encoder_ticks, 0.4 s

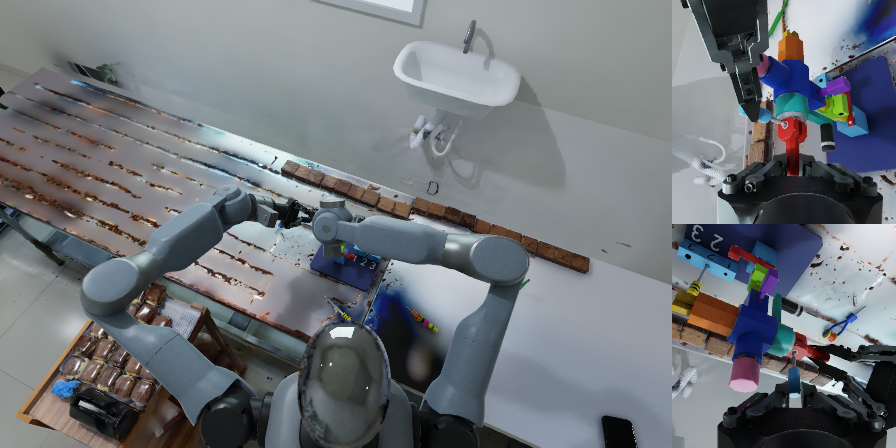R joints -117 -75 103 96 -17 11 -64, 584 75 256, 67 12 -73, -15 99 2, 12. L joints 119 38 -83 -90 -37 -16 36, 601 108 194, 37 -68 -63, -67 28 -69, 14. Camera -125 12 1229, 56 2 -83, 7 -100 2
714,1198,3226,3138,1852,2172,1322,12,3401,2480,1106,1026,1630,1865,2453,14

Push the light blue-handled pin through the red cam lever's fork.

693,1202,3237,3142,1836,2168,1313,0,3401,2480,1106,1025,1630,1865,2454,0
